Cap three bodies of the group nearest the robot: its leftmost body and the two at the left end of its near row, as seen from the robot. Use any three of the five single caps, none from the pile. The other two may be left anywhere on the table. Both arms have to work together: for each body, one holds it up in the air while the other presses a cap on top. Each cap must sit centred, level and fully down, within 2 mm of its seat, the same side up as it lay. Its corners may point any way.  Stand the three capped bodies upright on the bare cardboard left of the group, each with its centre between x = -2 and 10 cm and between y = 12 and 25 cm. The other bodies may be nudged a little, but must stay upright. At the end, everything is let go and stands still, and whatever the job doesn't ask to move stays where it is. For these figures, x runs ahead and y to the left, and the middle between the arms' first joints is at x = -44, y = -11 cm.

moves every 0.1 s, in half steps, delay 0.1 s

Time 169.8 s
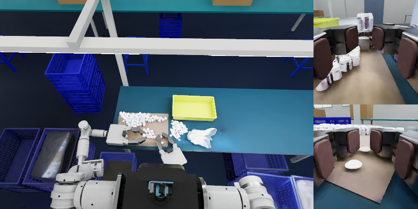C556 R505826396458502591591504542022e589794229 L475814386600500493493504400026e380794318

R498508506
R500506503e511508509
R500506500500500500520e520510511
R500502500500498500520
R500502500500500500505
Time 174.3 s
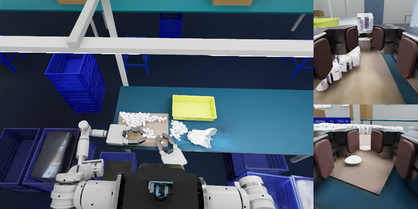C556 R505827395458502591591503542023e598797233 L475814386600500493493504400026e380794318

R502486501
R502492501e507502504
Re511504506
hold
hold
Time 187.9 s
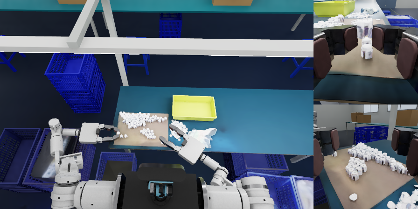C556 R513794386421501561561503579101e654789256 L423820394599516505504504400026e352778322

L497498503e501504496
Le502508491
Le502508491
Le500508490
Le500508490
L500508500e499504494
L500514500e501502498
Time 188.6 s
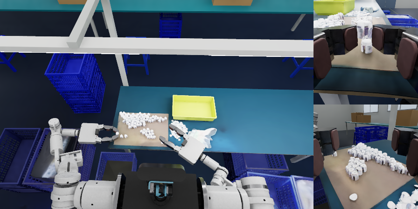C556 R513794386421501561561503579101e654789256 L422821393599516504504504400026e352775325

L497522500e502496507
L499528502e501490514
L500522500e501492511
L499516502e502494507
L499510502500498500510e502500501
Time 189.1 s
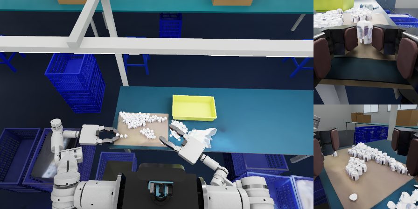C556 R513794386421501561561503579101e654789256 L421827393599515504504504400026e352771330

L500502500500498500510e501514486
L501504498
hold
L500498500500500500516
L500496500500500500515
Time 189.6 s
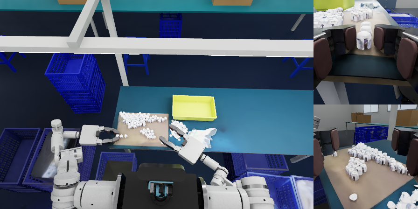C556 R513794386421501561561503579101e654789256 L421827393599516505504504400046e352772329

L500480500
L500466500
L496464499500500503540
L493462496501500506540
L485472496501500508522
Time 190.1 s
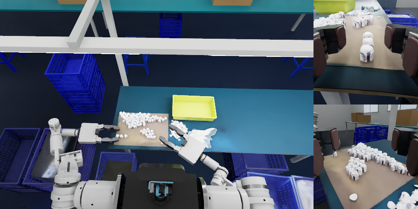C556 R513794386421501561561503579101e654789256 L421820394598517505505503400083e351776324

L480482496500500510511
L480482496500500510500
L478482498500500510500
L481486498500500510500
L484488497501500508500
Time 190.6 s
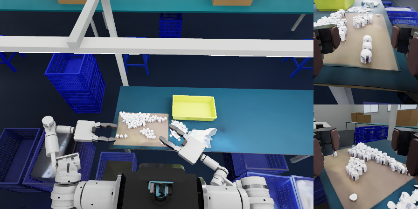C556 R513794386421501561561503579101e654789256 L416814394596527505504503400099e348777319

L491494498
hold
hold
hold
hold
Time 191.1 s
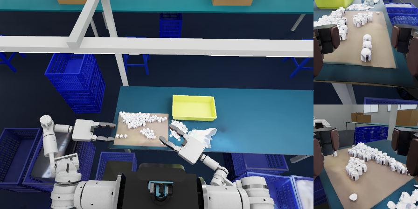C556 R513794386421501561561503579101e654789256 L414813394596529505504504400099e347776318

hold
hold
hold
hold
hold
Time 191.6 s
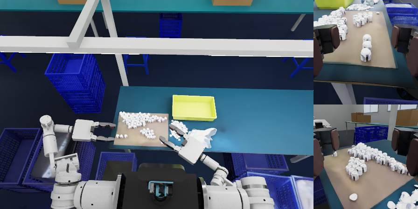C556 R513794386421501561561503579101e654789256 L414813393596529505504504400099e347776318

hold
hold
hold
hold
hold
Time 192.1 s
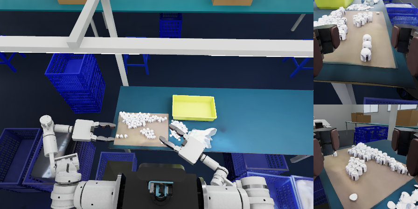C556 R513794386421501561561503579101e654789256 L414813393596529505504504400099e347776318

done
